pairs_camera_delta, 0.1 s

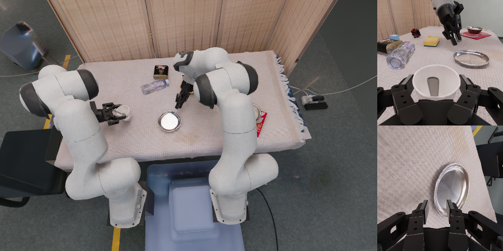R -57 -117 1254, -40 82 40, -43 22 -87, 30. L -379 -80 1209, 88 -23 42, 41 81 -42, 68. Camera 1116, 0 -46 -89

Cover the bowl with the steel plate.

R: position x=-4 y=+11 z=+6 rotation rx=+0.0 ry=-0.3 rz=-0.4 grip=-7 | L: position x=+0 y=+0 z=+0 grip=-1
